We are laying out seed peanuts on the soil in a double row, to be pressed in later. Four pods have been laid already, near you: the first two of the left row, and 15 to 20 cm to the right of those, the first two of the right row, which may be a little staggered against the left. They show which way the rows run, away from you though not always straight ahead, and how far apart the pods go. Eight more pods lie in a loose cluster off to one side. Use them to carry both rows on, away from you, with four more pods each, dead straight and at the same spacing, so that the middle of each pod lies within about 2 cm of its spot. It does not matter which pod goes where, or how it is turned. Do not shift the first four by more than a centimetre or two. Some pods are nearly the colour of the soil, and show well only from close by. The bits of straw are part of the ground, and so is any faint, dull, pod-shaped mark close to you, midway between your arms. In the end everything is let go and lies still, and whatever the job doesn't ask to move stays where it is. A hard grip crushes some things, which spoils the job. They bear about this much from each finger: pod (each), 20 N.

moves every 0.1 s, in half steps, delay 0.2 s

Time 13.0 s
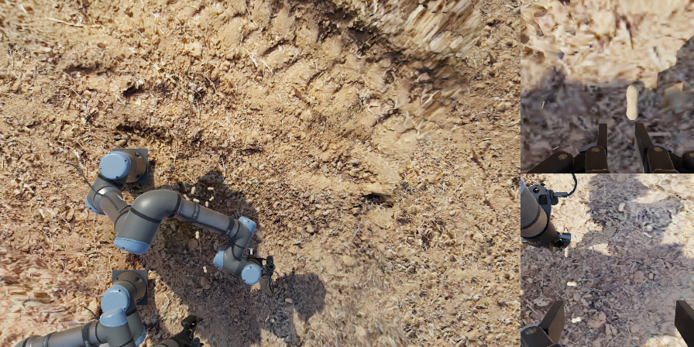C591 R452887101547588502500502400087 L495983148499600500497500400024

L472502666496502504500
L455504686494502506500
L433508694494502506500
L411512690494502506500
L393516678492504504500
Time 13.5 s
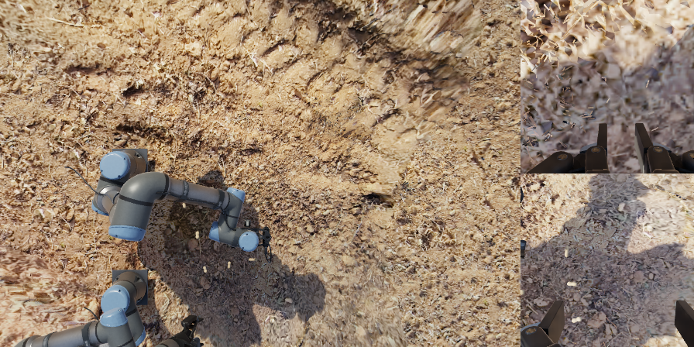C591 R452887101547588502500502400087 L487984185495600497496497400024

L380520656492504504500
L376522632490502502500
L382522604492502502500
L396520578492502500500
L418516552
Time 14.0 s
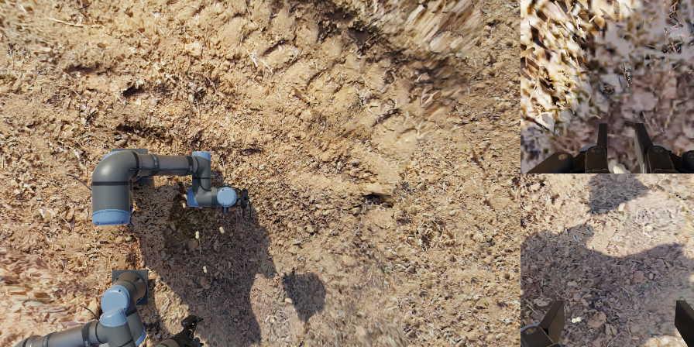C591 R452887101547588502500502400087 L461989220492599491494490401024

L448510528
L478502510
L496500502
hold
hold
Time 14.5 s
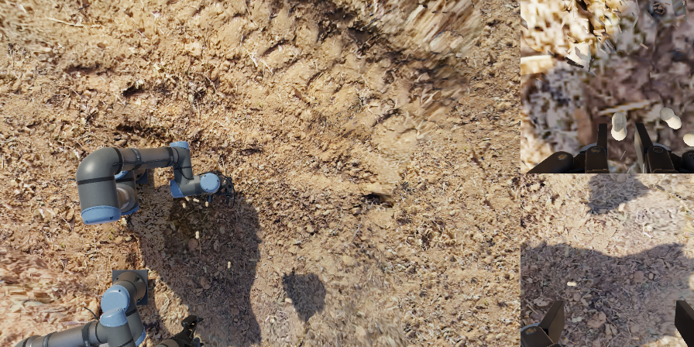C591 R452887101547588502500502400087 L450991226491599489493489401024

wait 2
L500504500
L500506500
L500506500
L500506500
L500506500
L498506500
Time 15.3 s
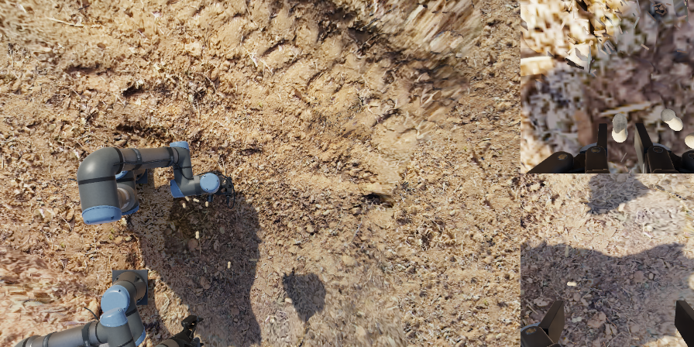C591 R452887101547588502500502400087 L450992226492599489493489401024

L498506500
L498506498
L500506498498500500500
L500506498
L500506498
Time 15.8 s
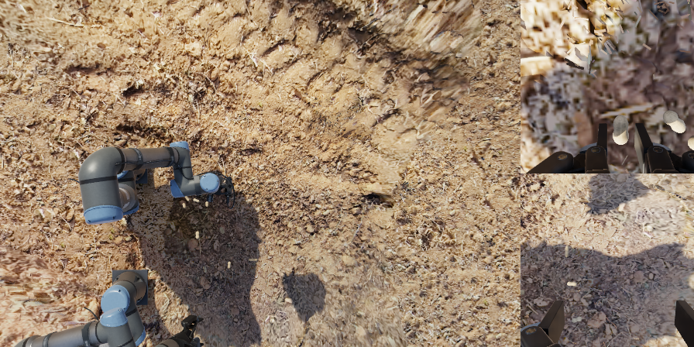C591 R452887101547588502500502400087 L449993226492599489493488401024

L500506500
L500506500
L498506498
L498506498
L498506498
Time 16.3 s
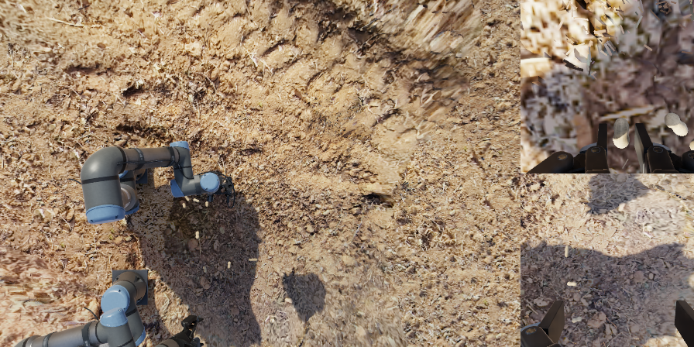C591 R452887101547588502500502400087 L449995226492599488493488401024

L500508498
L500506498
hold
hold
hold
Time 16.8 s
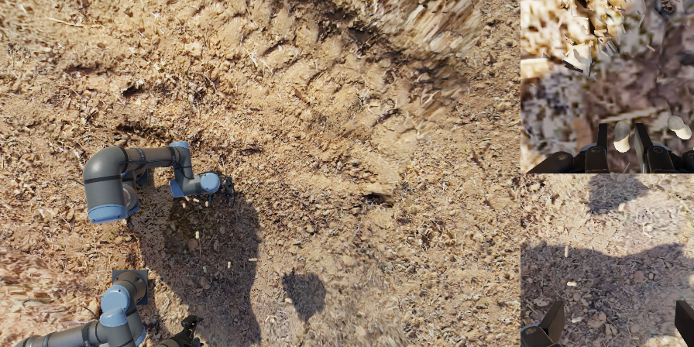C591 R452887101547588502500502400087 L449996226492599488493488401024

hold
L500500500500498500488
L500500500500498500488
L500498500500500500489
hold
L502482502
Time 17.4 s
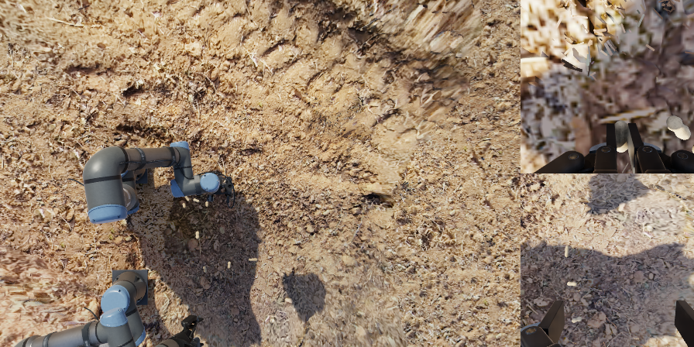C591 R452887101547588502500502400087 L449996226492599488494488401012

L504464504
L502432492
L500414476
L500436478
L502472490
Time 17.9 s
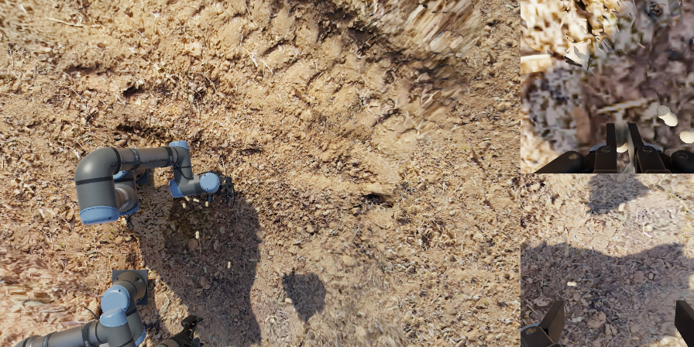C591 R452887101547588502500502400087 L449986225492599488493488401012

hold
hold
L510498496
L540498482504506502500
L582500458508512502500
L618506430512518502500
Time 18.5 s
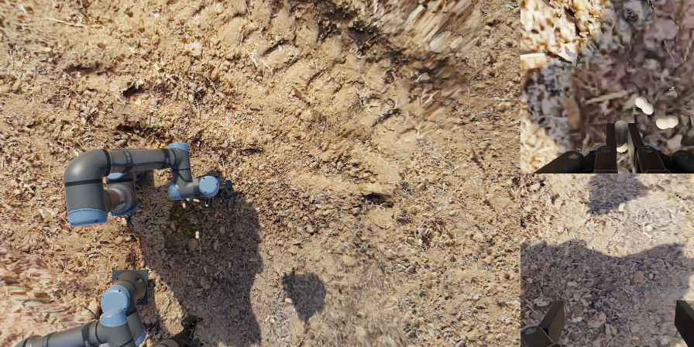C591 R452887101547588502500502400087 L452982222492599489493488401012

L634516402514520500500
L636528376514524500500
L624540358514524500500
L602546358514522500500
L572544378512516498500
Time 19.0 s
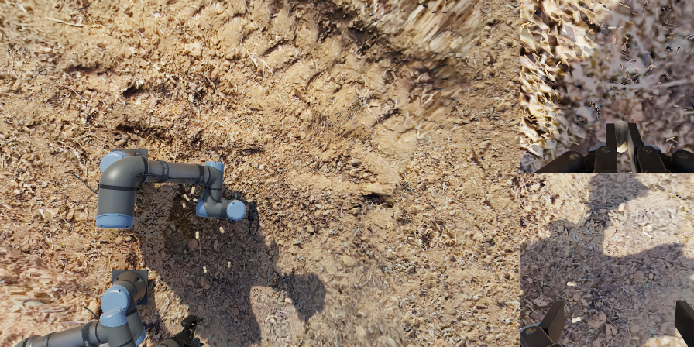C591 R452887101547588502500502400087 L481986200491600501476498403012

L542532418508510498500
L516516462
L504504490
hold
hold
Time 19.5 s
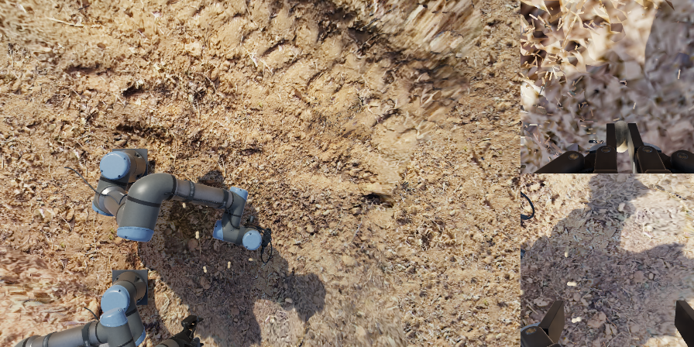C591 R452887101547588502500502400087 L491992182492599507469504405012

hold
L498502500
L498504500
L500506500
L500508500
L500508500
L500506500
L500506500
L500506500
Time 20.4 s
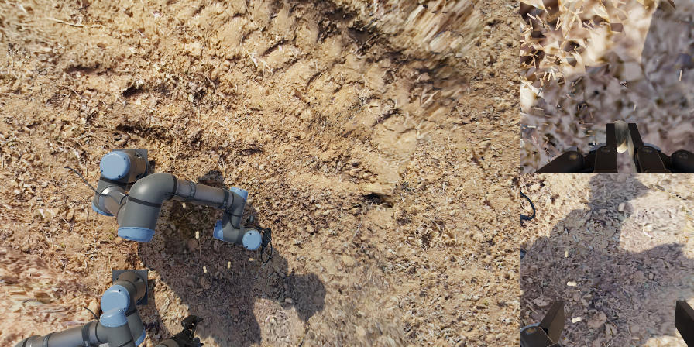C591 R452887101547588502500502400087 L490993182492599507469504405012

L500508500
L500504500
hold
hold
hold
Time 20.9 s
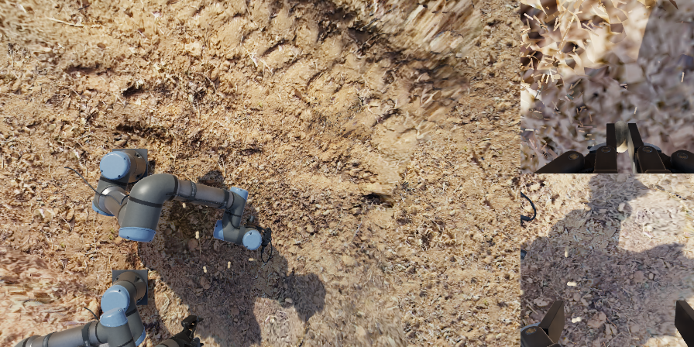C591 R452887101547588502500502400087 L491994182492599507469504405012

L498500500500500500511
L498500500500500500511
L500482498500500500510
L504464498
L486430506
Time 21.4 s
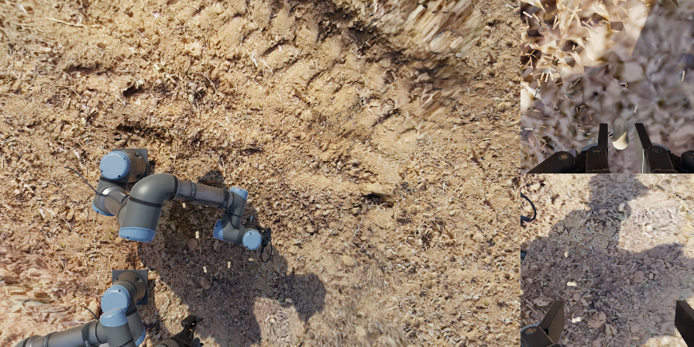C591 R452887101547588502500502400087 L490994183491599507469504405023

L468412518
L470434516
L488472510
hold
hold
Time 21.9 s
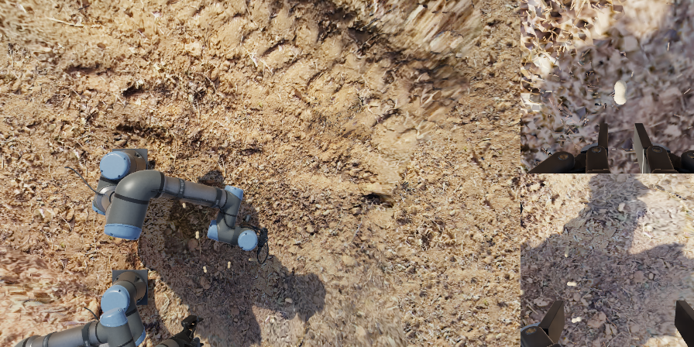C591 R452887101547588502500502400087 L486981184492599507469504405023

L494500506
L478500522496502500500
L454500542494502498500
L430500562490502496500
L408502572490502496500
L388506580488504496500
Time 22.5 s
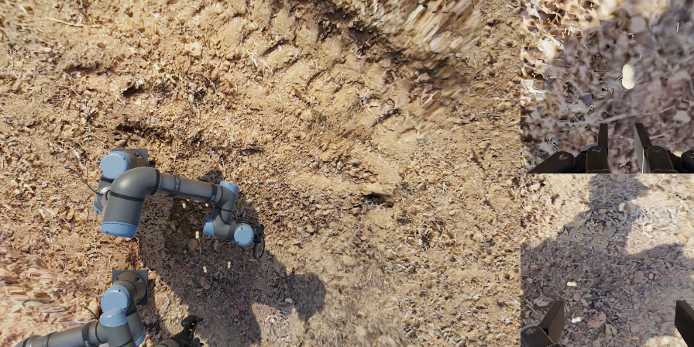C591 R452887101547588502500502400087 L479982191492600504468501405023

L374512576488504494500
L366518570488504492500
L366522558488504492500
L372524546490504492500
L388524534490504492500
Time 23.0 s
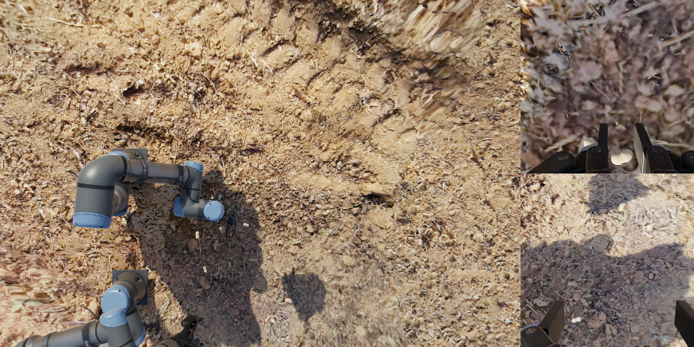C591 R452887101547588502500502400087 L450985208497600495465494407023

L412520522494504494500
L446514514496502496500
L478506504
hold
hold
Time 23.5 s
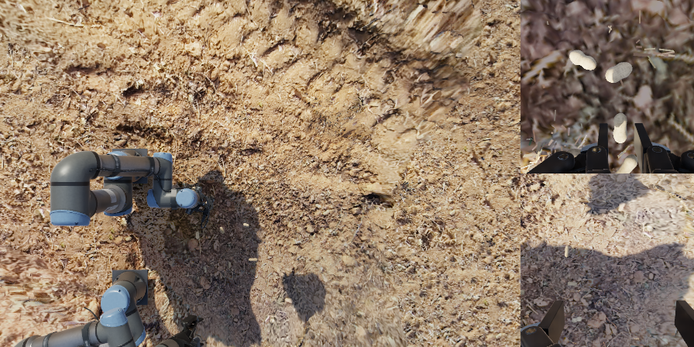C591 R452887101547588502500502400087 L432989213500600490463491408023

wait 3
L500502500
L500504500
L500508500
L498508500
L498508500
L498506498
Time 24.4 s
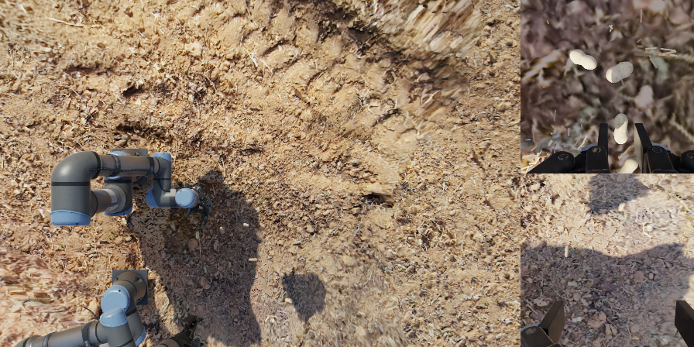C591 R452887101547588502500502400087 L433990213501600490463491408023

L498506498
L498506498
L498506500
L498506500
L498506500
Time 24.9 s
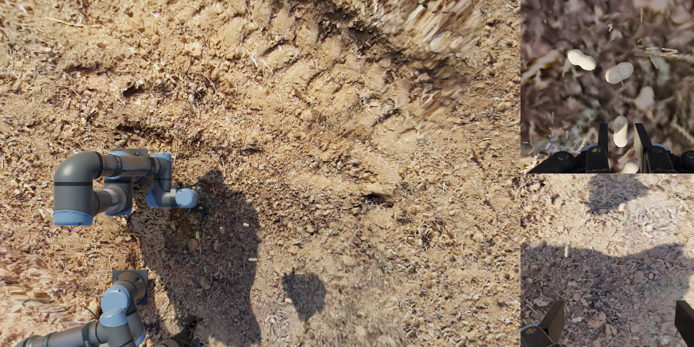C591 R452887101547588502500502400087 L433991213501600490463491408023

L498508500
L498508500
L498508500
L498506498
L498506498
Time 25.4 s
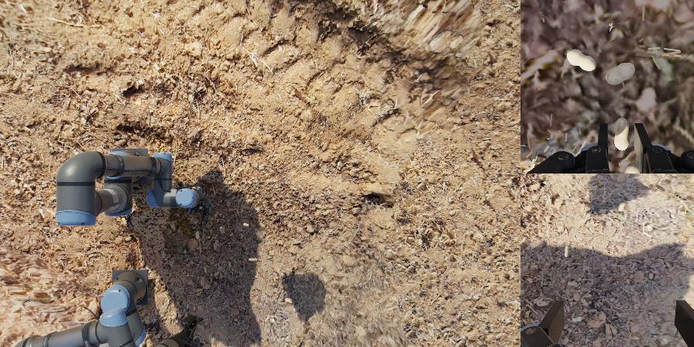C591 R452887101547588502500502400087 L433992213501600490463491408023

L498504500
L498504500
hold
hold
hold
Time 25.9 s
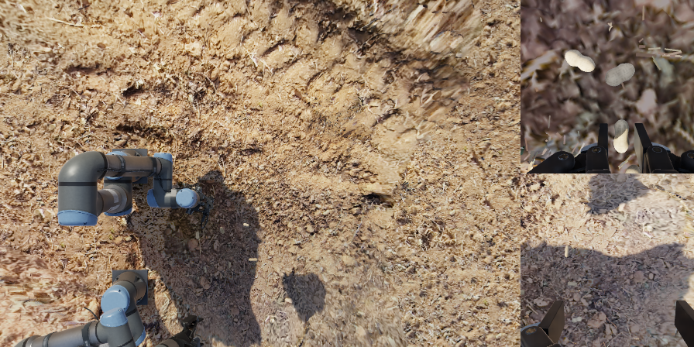C591 R452887101547588502500502400087 L433993212501600490463491408023

L500500500498500500488
L500500500498500500488
L500500502498500500489
hold
L500480502
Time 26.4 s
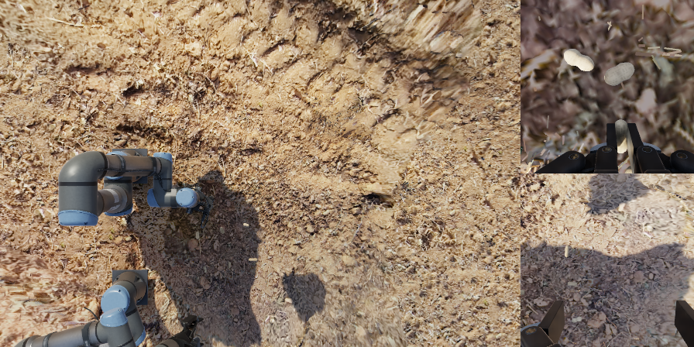C591 R452887101547588502500502400087 L432993212500599489463490408011

L500464504
L500432500
L498414494
L500434492
L500472496
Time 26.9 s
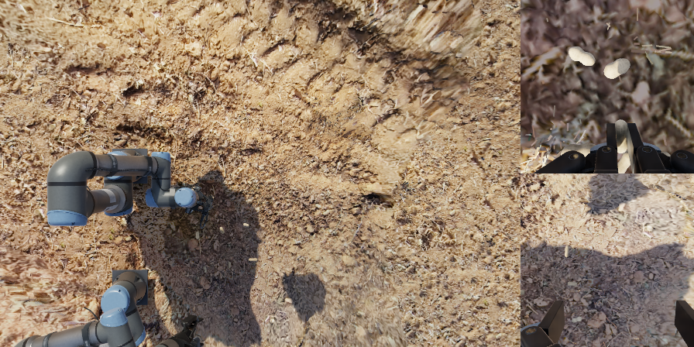C591 R452887101547588502500502400087 L432983212500599489463490408011

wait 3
L506500498
L524492494502498500500
L554484488502494500500
L582474480502490500500
L606472472502486502500
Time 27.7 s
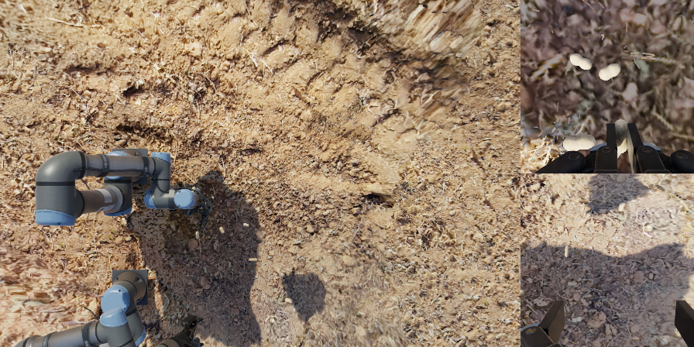C591 R452887101547588502500502400087 L436978211501600490464491407011

L626472460504484502500
L644476448504482502500
L656482436504482502500
L662490424504480502500
L664502412504478502500
